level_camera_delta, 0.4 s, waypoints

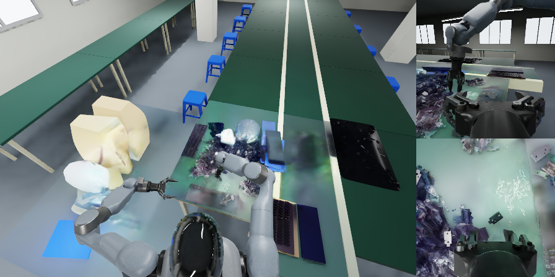R 64 1246 661, -5 99 14, -49 9 -87, 54. L -224 1100 485, 99 17 -1, -1 0 -100, 103. Camera 1284, -1 77 64, 100 2 0

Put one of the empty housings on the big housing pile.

R498499482488427490499 L500500500500500500500
